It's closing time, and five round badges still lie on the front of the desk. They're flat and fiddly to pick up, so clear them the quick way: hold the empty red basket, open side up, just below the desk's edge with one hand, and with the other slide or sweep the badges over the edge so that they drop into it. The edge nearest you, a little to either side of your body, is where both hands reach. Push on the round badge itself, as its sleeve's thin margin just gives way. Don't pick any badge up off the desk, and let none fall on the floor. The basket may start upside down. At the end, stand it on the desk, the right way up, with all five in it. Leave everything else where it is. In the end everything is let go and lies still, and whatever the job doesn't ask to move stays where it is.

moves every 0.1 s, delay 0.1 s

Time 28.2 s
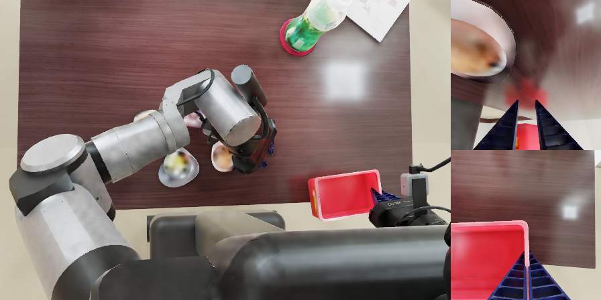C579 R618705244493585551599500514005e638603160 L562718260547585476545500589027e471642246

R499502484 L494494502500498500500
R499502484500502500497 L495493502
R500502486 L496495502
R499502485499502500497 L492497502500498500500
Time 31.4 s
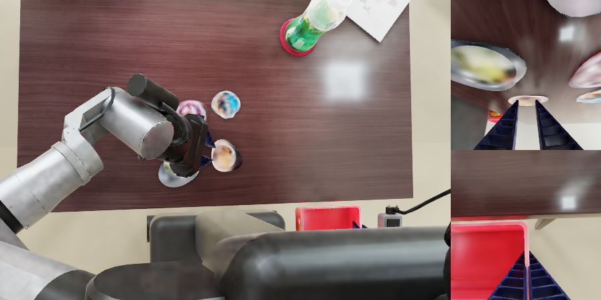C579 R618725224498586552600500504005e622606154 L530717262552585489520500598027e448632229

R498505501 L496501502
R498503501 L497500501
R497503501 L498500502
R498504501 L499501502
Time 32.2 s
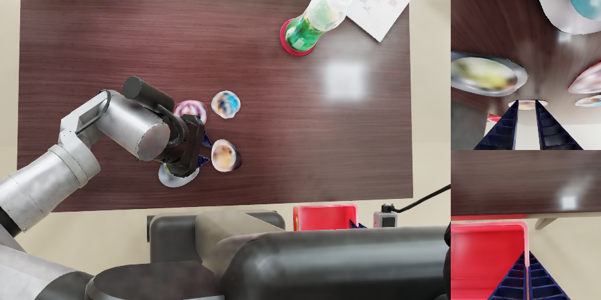C579 R617728224498586552600500503005e621609155 L528719263552585491519499598027e447632228

R497504501
R498502501
hold
hold
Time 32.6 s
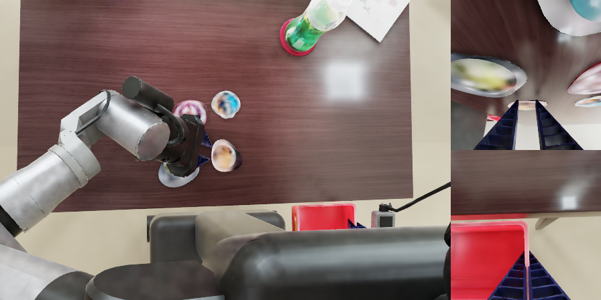C579 R617730225498586552600500504005e621610156 L528719263552585491518499598027e447633228

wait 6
L500500500
L500498500
L502499500
L504500500
L509500498
L512499498
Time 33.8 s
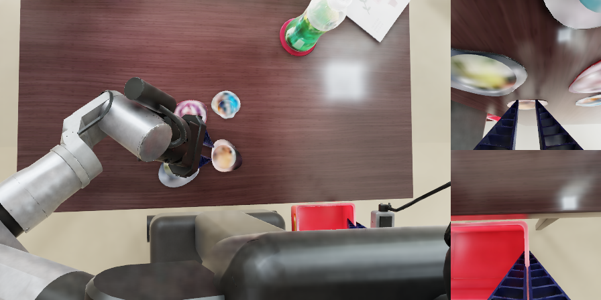C579 R617730225498586552600500504005e621610156 L530719263552585491518499598027e448633228

L514499497499502500500
L514499497499503500500
L514500498500503500500
L508500499
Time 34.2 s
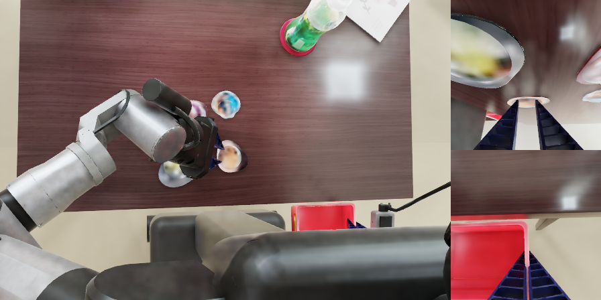C579 R617730225498586552600500504005e621610156 L536719262552585489521500598027e451635230

L508500499500502500500
L511500498500503500500
L514500497500503500500
L513500498500503500500
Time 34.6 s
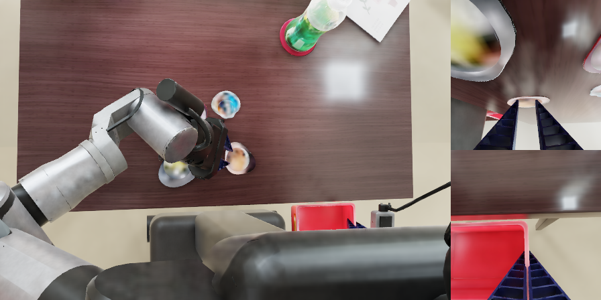C579 R617730225498586552600500504005e621610156 L540719261552585487524500597027e454637232

L513500497500503500500
L513501497500503501500
L513501496500504501500
L512500497500504500500
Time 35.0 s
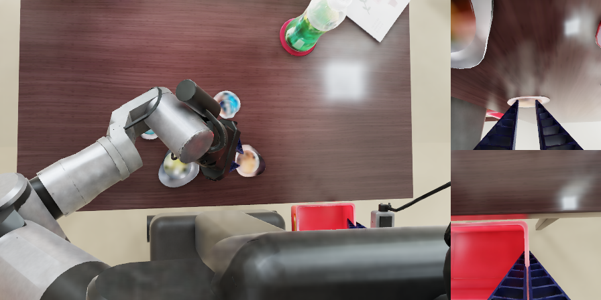C579 R617730225498586552600500504005e621610156 L546719259551585485529499596027e457639234

L507500498
L507501498500502500500e508506500
L510501497500503501500
L512501496499503501500
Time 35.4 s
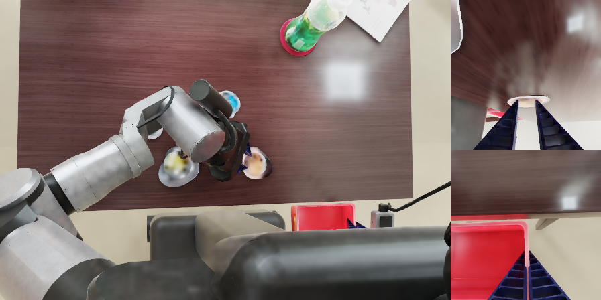C579 R617730225498586552600500504005e621610156 L550719258550585483533499594027e461641235

L513500496500503500500
L513501496500503500500
L513501495499504500500
L512500496500504501500
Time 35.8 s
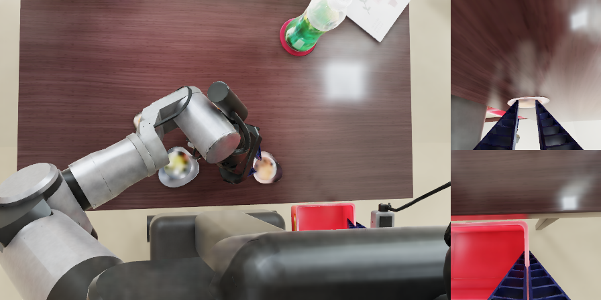C579 R617730225498586552600500504005e621610156 L556719256550585480538499593027e465643237

L512500495500503501500
L507500497
L506501497500502500500
L509501496500503500500
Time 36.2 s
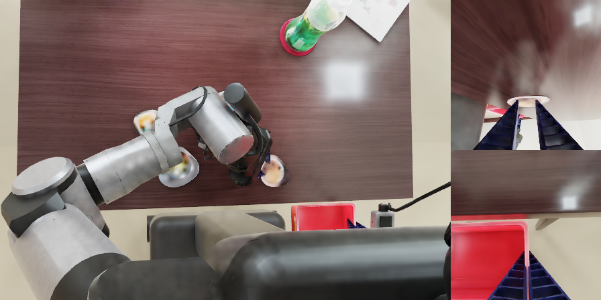C579 R617730225498586552600500504005e621610156 L561719255549585478541500591027e469645239

L512501494500504501500
L512501495500504501500
L512501495500504500500
L512501495500504500500
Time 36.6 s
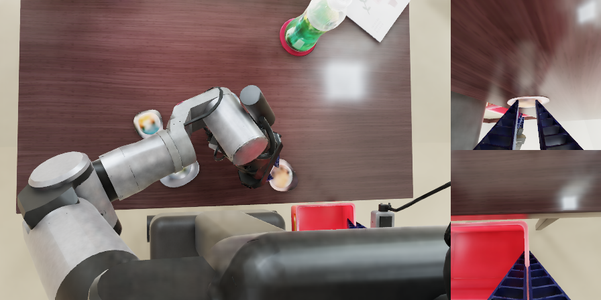C579 R617730225498586552600500504005e621610156 L566719252548585476546500589027e474646241

L511501494500504501500e514505500
L511501494500504501500e514504500
L507500497
L506501497500502500500
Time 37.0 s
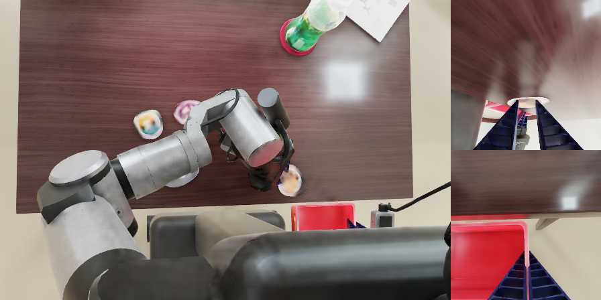C579 R617730225498586552600500504005e621610156 L571719250546585473550500586027e479647241

L509501495500503500500
L511501493500504500500
L511501493500504501500
L506501496
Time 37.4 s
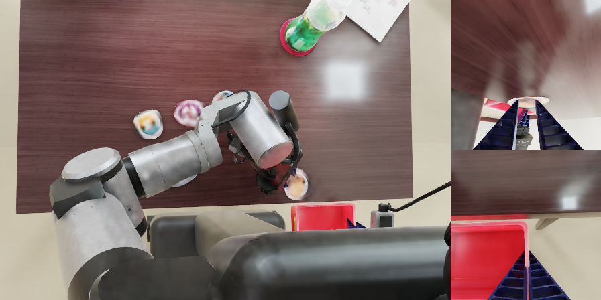C579 R617730225498586552600500504005e621610156 L575719248545584471554500584027e483648242

L506500496500502501500
L508501495500503500500
L511501493500504500500
L511501493500504501500
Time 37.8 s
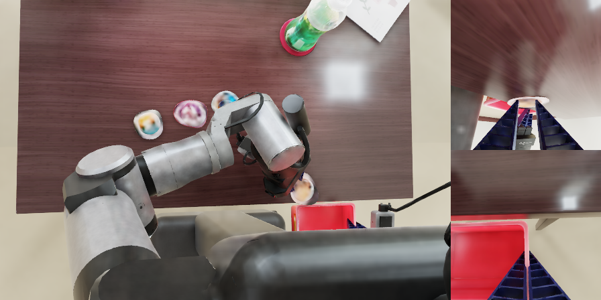C579 R617730225498586552600500504005e621610156 L579719245544585469558500582027e487648244

L506501496e505497509
L505501496500502500500e504496509
L507501494500503500500
L510501492500503501500
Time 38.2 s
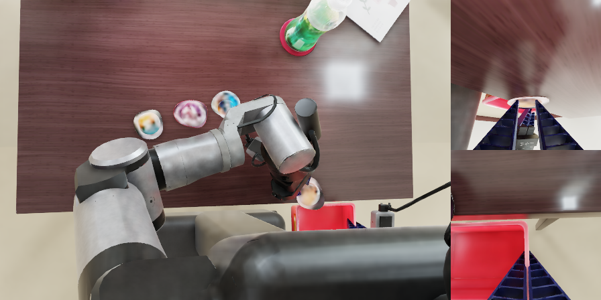C579 R617730225498586552600500504005e621610156 L583719243542585468561500579027e491647246

L511500492500504501500
L506500496
L505501495
L507501493e505497506
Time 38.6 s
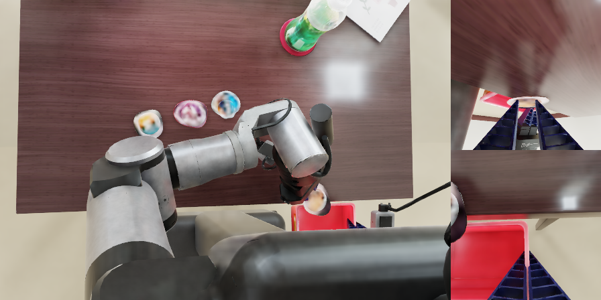C579 R617730225498586552600500504005e621610156 L587719240541585466564500577027e495647247

L510501490e507496507
L507501494
L507500493
L509500493
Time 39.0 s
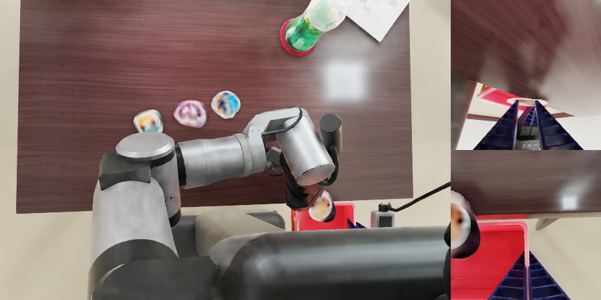C579 R617730225498586552600500504005e621610156 L590719237540585466564500577027e497646248

L510500492
L502493498e499496508
L495486502e491493513
L491490508
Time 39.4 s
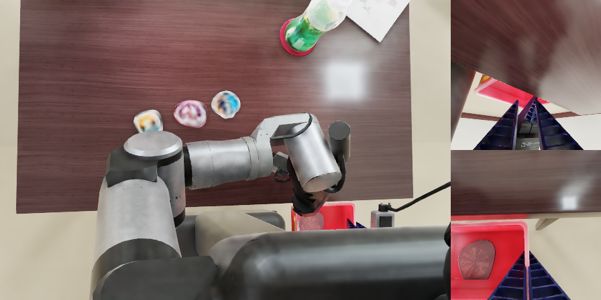C579 R617730225498586552600500504005e621610156 L592717235541585466564501577027e499646249

L489497509
L488500512
L490499512500499500500
L490499512
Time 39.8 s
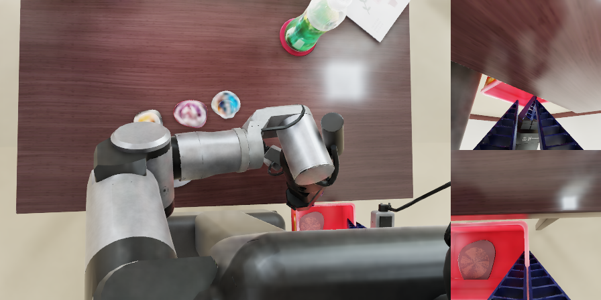C579 R617730225498586552600500504005e621610156 L589716237540585466564500576027e495645251

L489499512500498500500
L489499513
L490499511e489494508
L490499511500499500500e490493508
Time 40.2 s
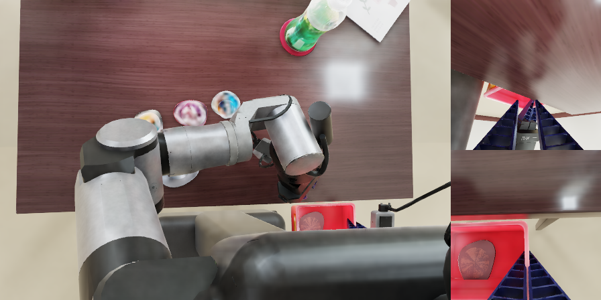C579 R617730225498586552600500504005e621610156 L584715242541585466563500578027e491644252

L489500512
L489500511501499500500
L490499513501498500500
L490499512
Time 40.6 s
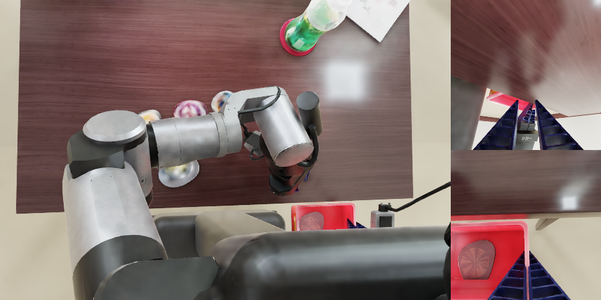C579 R617730225498586552600500504005e621610156 L579716246541585467562500578027e487642255

L491499512500498499500
L494499509
L493499508
L491499510
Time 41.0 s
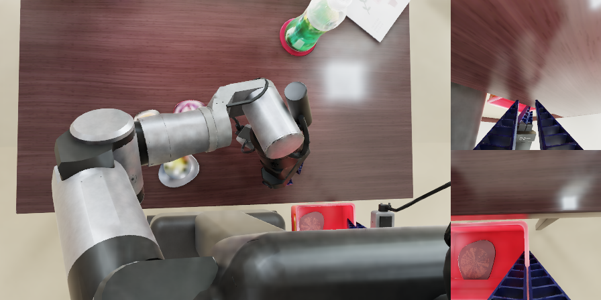C579 R617730225498586552600500504005e621610156 L576716249542585468561500579027e484641255

L489500513500498500500
L489500513
L490499512
L490499512500498501500
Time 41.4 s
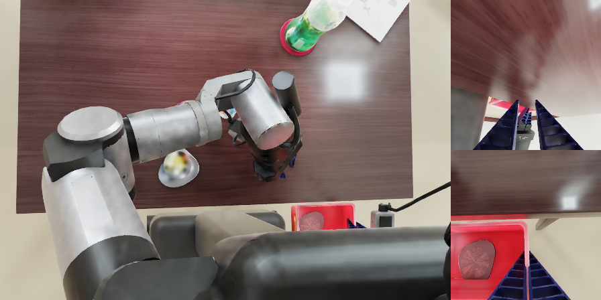C579 R617730225498586552600500504005e621610156 L572716253543585468560499580027e480640255

L489499513
L492499509
L492500510500498500500
L491500511
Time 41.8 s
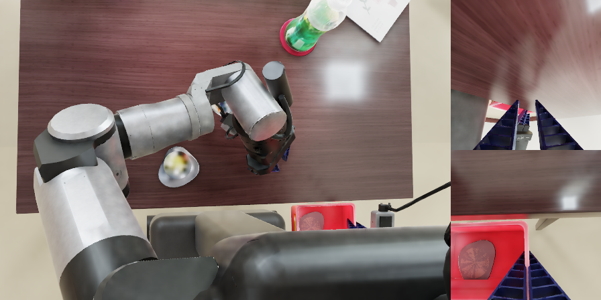C579 R617730225498586552600500504005e621610156 L568715257543585469559500581027e478638256

L489500513
L489499512
L489500513500498500500
L489500513
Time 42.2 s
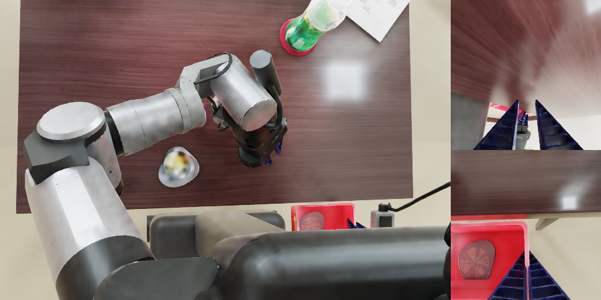C579 R617730225498586552600500504005e621610156 L564716261543585469558500582027e476637256

L489499512
L492499509
L492499509500498500500
L490499511
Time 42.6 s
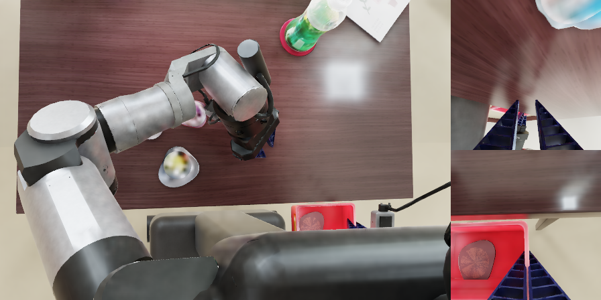C579 R617730225498586552600500504005e621610156 L560716265544585470557500582027e474636256

L489500512
L489500512500498501500
L489499513
L489499513
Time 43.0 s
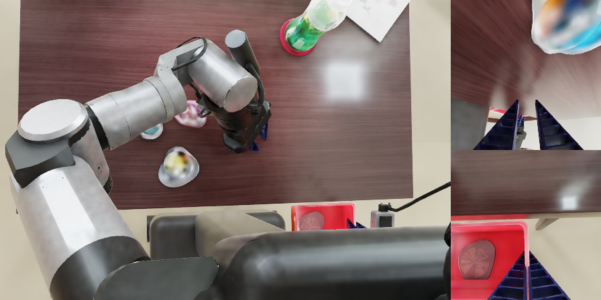C579 R617730225498586552600500504005e621610156 L556716268544585471555500583027e472635257

L489499513500498500500
L492499509
L492500509500499500495
L490500510500499500495
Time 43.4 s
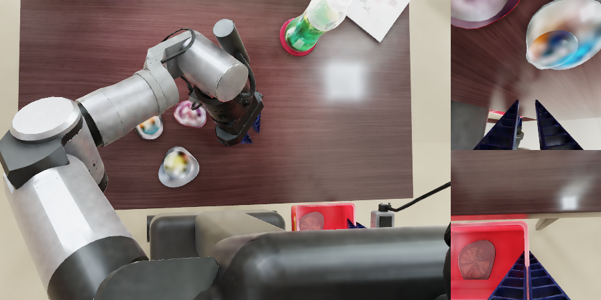C579 R617730225498586552600500504005e621610156 L553716272545585471554500584026e470634257

L488499513
L489498512
L489499513500498500500e497500498
L488500513e497501498
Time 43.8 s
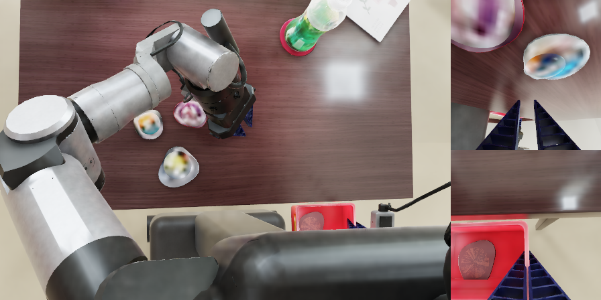C579 R617730225498586552600500504005e621610156 L548716276545585472553500585023e469633257

L489500511
L493499508
L492499509500498500500
L490498511
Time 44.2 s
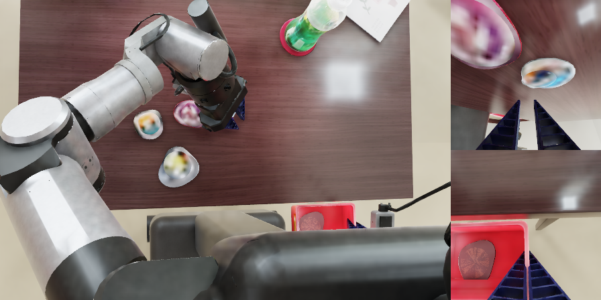C579 R617730225498586552600500504005e621610156 L545716279545585472553500585023e469633257

L488499513
L489499513500498500500
L490499512
L490499511
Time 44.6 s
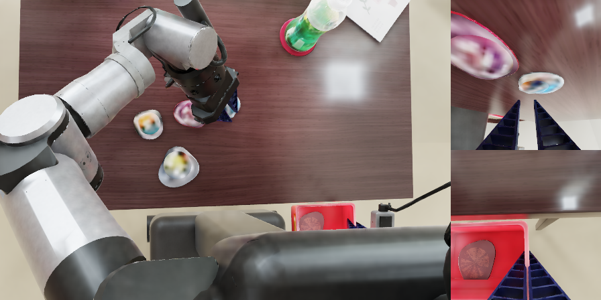C579 R617730225498586552600500504005e621610156 L540716283546585473551500586023e468632258

L491498510
L492498510500498500500
L494499507
L495499506
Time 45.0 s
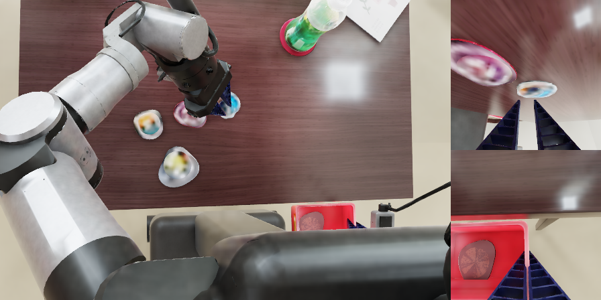C579 R617730225498586552600500504005e621610156 L537716286546585473550500587023e468631258

L495499507
L494499508
L496499506
L497499505
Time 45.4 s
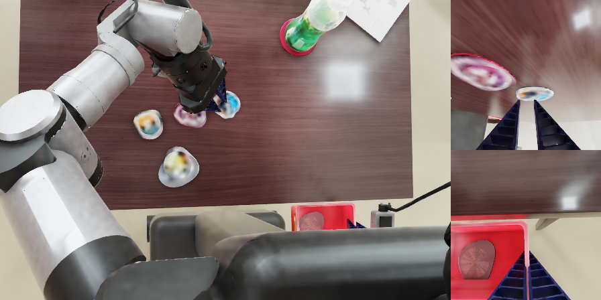C579 R617730225498586552600500504005e621610156 L535717289546585474549500587023e468631259

L497499505500499500500
L497499506
L497499506
L498499505
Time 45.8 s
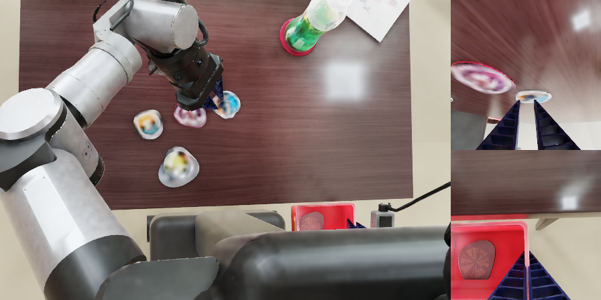C579 R617730225498586552600500504005e621610156 L533717290546585474549500587023e468631259

L498500504
L499502503
L499502503
L499502503
